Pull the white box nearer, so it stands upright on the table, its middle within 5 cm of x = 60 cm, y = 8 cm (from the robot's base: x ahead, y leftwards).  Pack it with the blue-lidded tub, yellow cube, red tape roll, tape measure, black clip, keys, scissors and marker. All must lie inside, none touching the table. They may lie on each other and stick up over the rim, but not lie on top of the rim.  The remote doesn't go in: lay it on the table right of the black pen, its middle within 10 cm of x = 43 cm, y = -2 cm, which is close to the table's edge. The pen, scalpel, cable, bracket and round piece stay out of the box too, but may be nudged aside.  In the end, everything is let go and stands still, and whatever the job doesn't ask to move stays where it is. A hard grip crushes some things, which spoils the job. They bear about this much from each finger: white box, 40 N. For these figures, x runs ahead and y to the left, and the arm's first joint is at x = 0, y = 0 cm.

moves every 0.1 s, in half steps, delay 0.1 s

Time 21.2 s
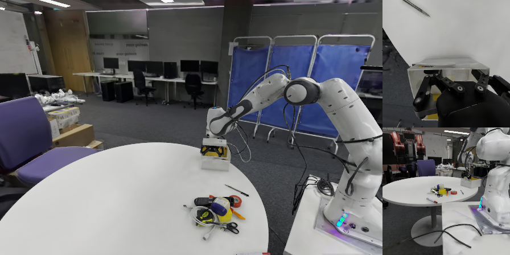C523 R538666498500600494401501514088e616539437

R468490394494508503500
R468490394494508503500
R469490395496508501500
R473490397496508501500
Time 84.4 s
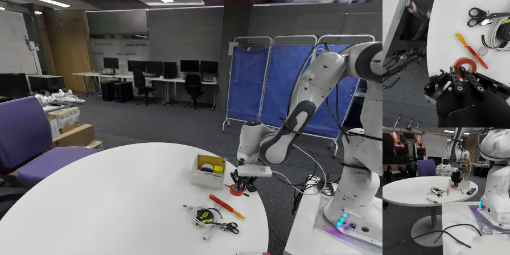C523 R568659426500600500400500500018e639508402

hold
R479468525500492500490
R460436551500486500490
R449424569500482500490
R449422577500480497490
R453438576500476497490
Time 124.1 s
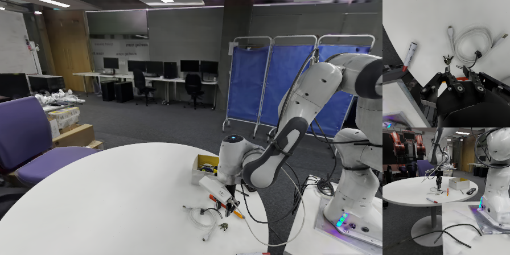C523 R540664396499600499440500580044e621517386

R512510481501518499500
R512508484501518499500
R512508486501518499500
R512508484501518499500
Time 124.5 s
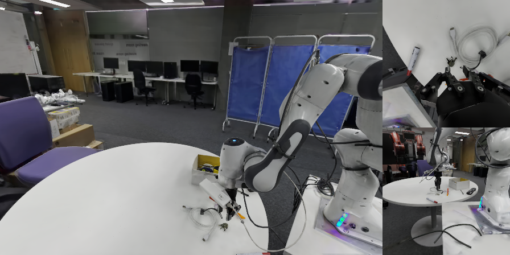C523 R541666393500600499445500583044e621518384

R509506489501514499500
R509504495501512499500
R507502499501510499500
R507500502503508500500
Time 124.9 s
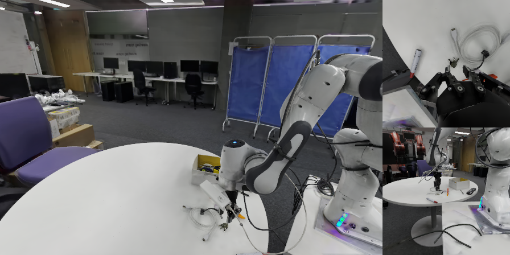C523 R542666391500600499448501585044e621518384

R507500502503508500500
R507500502503506500500
R506500500
R504500499
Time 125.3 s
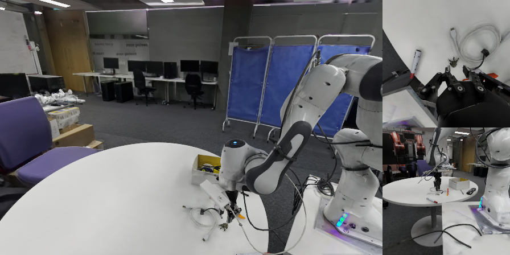C523 R542666392500600499449501586044e621518383

hold
hold
hold
hold
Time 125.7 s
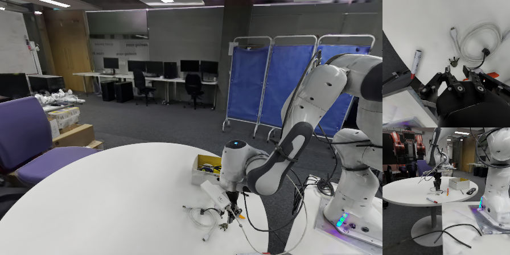C523 R542667391500600500450500587044e621518383

hold
R501514501501496499500
R504530502501492499500
R503544500501492499500
R501552499500492500500
R499550499499492499500
R497546500497494500500
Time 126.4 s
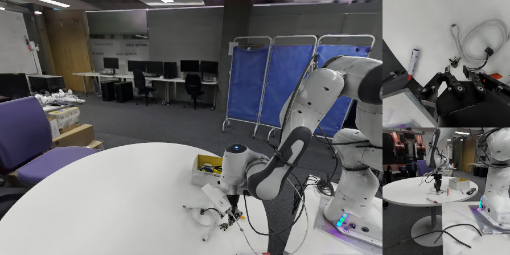C523 R544672392500600502449499586044e618520382

R494538500
R490532498
R489524497494496500500
R487518495494496500500
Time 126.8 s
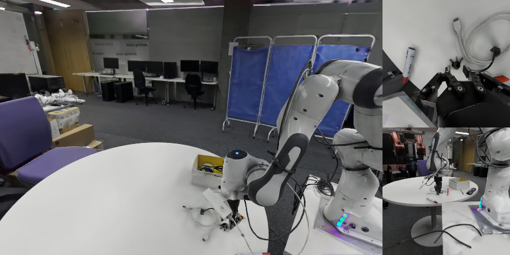C523 R545676392500600502449498586044e616522381

R486514497
R485510495
R485508495
R485508495
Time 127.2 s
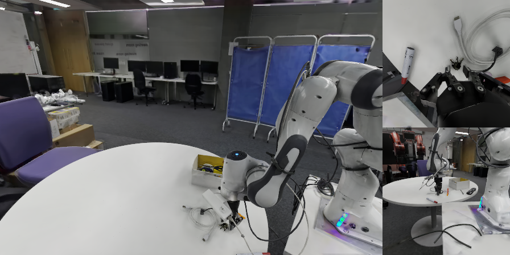C523 R545677392500600502449499586044e615523382

R486508497
R489508497
R493506498499498499460
R496504498499498499460
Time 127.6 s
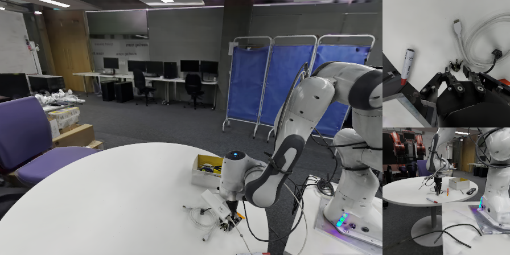C523 R543678392500600500448500585042e614524382

R500502497500500500460
R504502499500500497470
R506502500500500497471
R506502500500500497471
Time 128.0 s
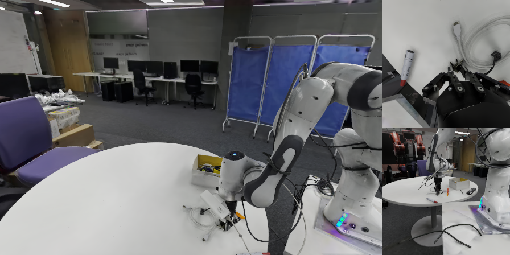C523 R542678392500600500447500585029e614524382

R506502500500500497471
R506502500
R506502500
R506502500
R506502500
R506466500
R504432502
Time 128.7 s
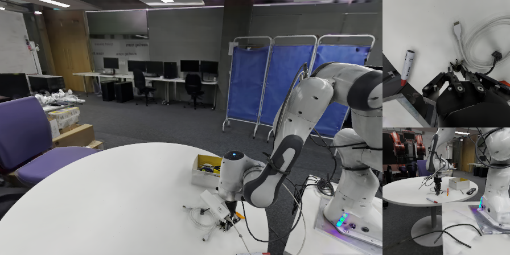C523 R542678391501600500447501585029e615523382

R504398502
R499366499
R500384494
R505416493500504506490
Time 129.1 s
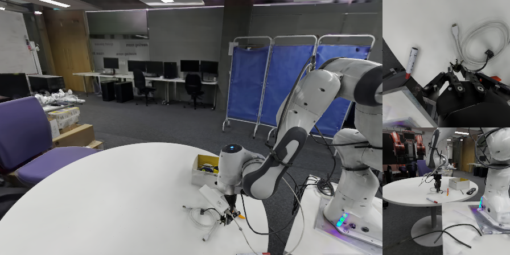C523 R541667392503600500446501584029e619520383

R512450495500504506490
R517474498
R516482499
R510480499
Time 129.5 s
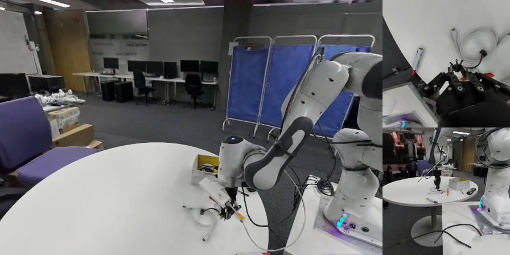C523 R542663392502600499446502584029e623516384

R506478497501504504490
R500480497
R499486499
R499496501
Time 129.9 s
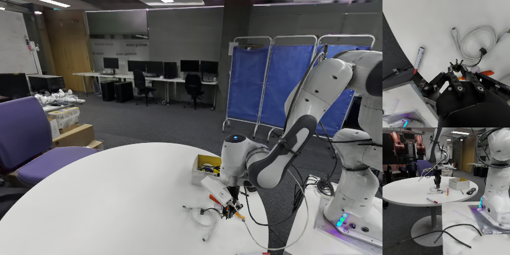C523 R543660391501600500447501585029e625515384

hold
R497506503
R496506501
R496506501
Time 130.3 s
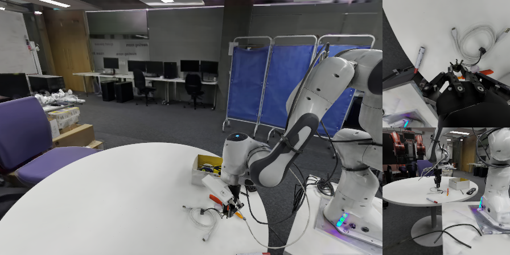C523 R544660392501600499448501585029e626514384

R496504501
R496506501
R496506501
R496506501
R496506501
R496504501
R496502498
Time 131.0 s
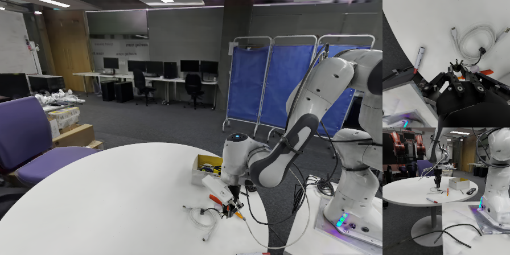C523 R544660392501600500448500585029e626514384

R496500498
R496500498
R496500498
R496500498
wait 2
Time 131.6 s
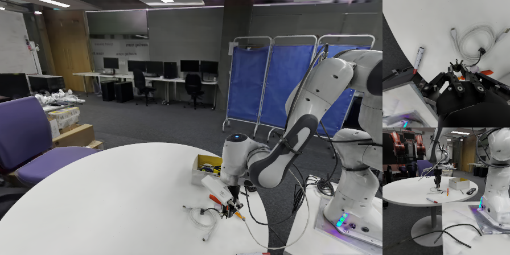C523 R543660392500600500448500585029e626515384

hold
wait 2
R493476531500482500490
R486454565501466499490
R482438590501454499490
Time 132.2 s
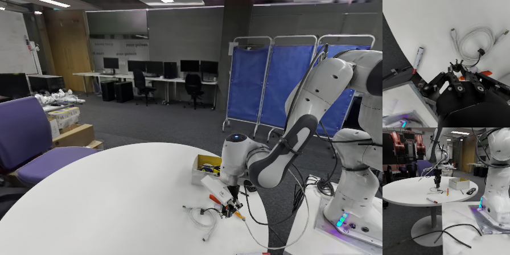C523 R541660394500600501442499582029e626515385

R484428604499452496490
R489430600497452497490
R493438590496452496490
R495454583497452494490
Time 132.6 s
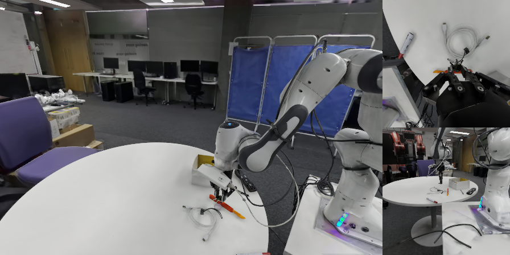C523 R537652409499600502425498567029e627514390

R495466580497450494490
R492478583499450496490
R491486585499450496490
R488494587500450494490
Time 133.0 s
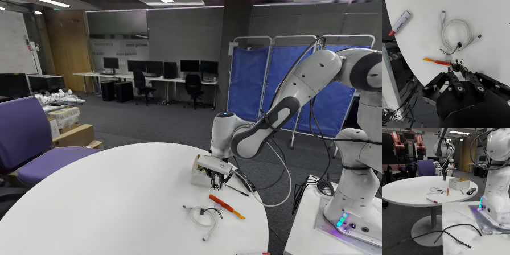C523 R534647422499600502412498548029e626514394

R486500586499448493490
R484504586499448493490
R481504586499450493490
R481504586499450493490
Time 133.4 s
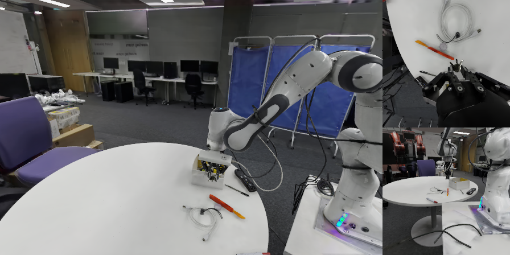C523 R532647435499600503403499525029e624516398

R479504584497450494490
R478502585499450496490
R479502587499450496490
R479502587497450494490
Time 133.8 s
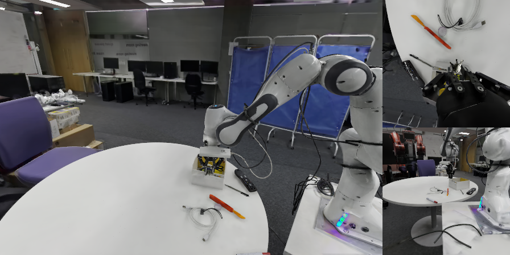C523 R529647449499600504400499502029e620519403

R479502584497450494490
R478504585497448494490
R478504585497448494490
R480512578497448494490
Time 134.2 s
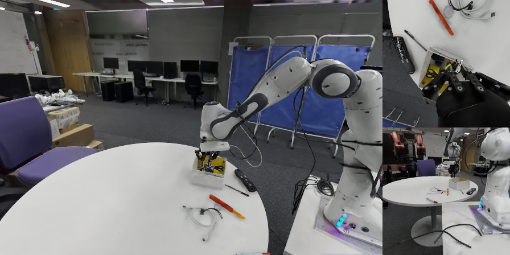C523 R526647462499600504403500477029e616523409

R479520571497448494490
R481540553499462496490
R484550536499476496490
R488554522499486496490
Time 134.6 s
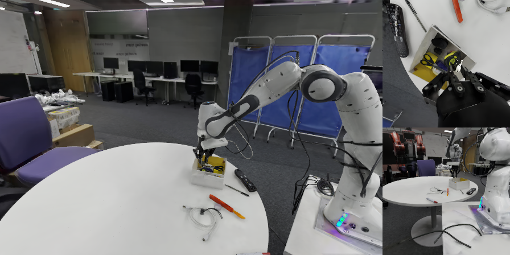C523 R523652471500600504408502460029e612528414

R488538514500492497490
R490530509499494499490
R490524507
R493522507
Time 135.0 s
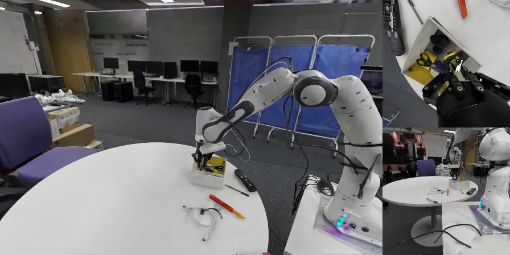C523 R523658471502600504409503458029e609532415

R493522507
R493520507
R493520507
R493520507
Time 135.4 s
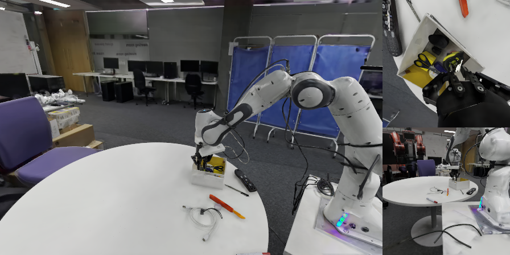C523 R522660471503600504409504458029e608534416

R493518507
R493512507500496503514
R494506508498496504511
R495502507498496504511
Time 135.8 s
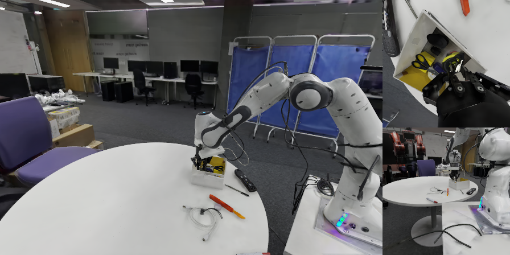C523 R522663471503600504409504458036e607535416

R495500507498496504505
R497500506
R497500506
R497500503
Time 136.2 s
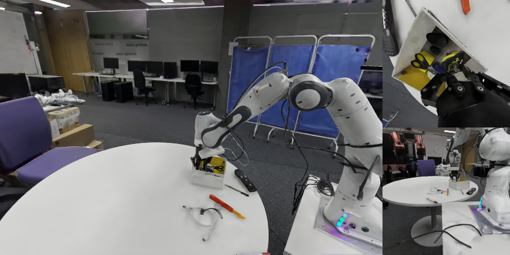C523 R522663472502600504410503457040e607536417

hold
hold
hold
hold
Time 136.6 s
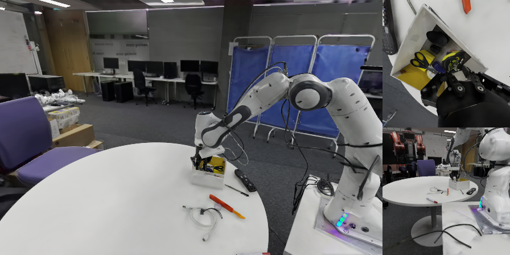C523 R521663472501600503410502456040e607536417

hold
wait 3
R501452501
R501406501
R512388478500494497500
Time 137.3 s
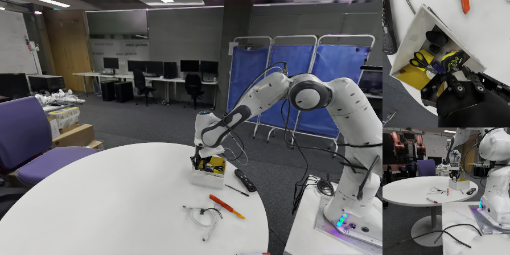C523 R520661472499600504410501456040e608534416

R530386450499488496500
R547418424499480493500
R561454406500474492500
R571482397500472492505
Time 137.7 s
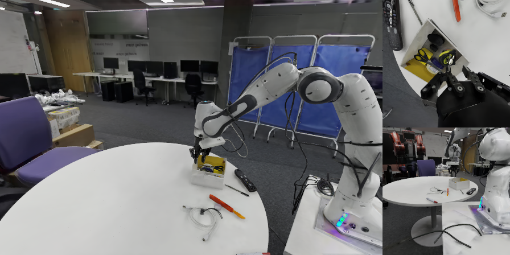C523 R519647465498600503414499449040e613527413

R572496398502472493505
R568500402502472496500
R566500407503472497500
R565500408503470497500
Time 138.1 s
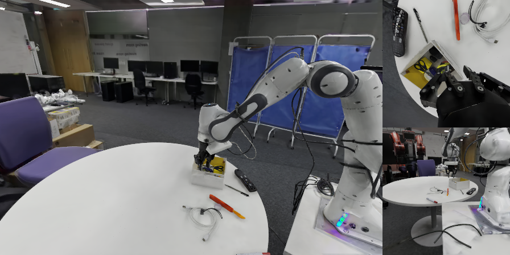C523 R525649451500600501422501438046e617522409

R563500409503470497500
R562500411504470499500
R562500411504470499500
R562500411503470500500
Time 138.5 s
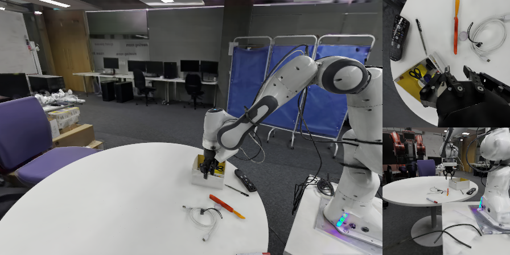C523 R530651437500600501431501427046e621518405

R560500412503472500500
R559500413503472500500
R560500415503472500500
R557502415503470500500
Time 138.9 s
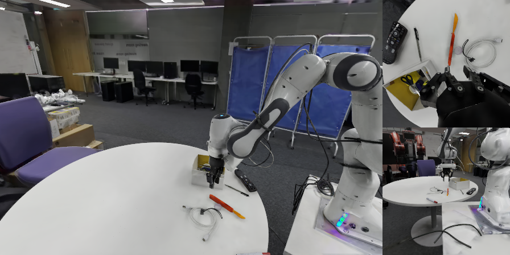C523 R535654423500600500442500419046e624515402

R559502416504470499500
R557502418504470499500
R556502416503470500500
R555502417503470500500
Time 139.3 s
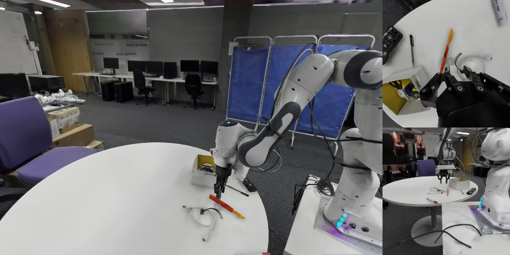C523 R540656409500600500454500411046e627514398

R556502419503470500500
R554502420504470502500
R554502420504470502500
R554502420504470502500
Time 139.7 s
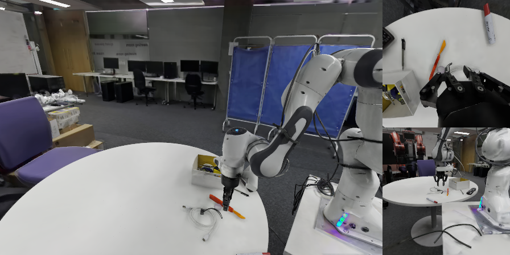C523 R545658396500600500468500405046e628513395

R554502420503472500500
R553502422503472500500
R551502423503470500500
R550502424504470502500
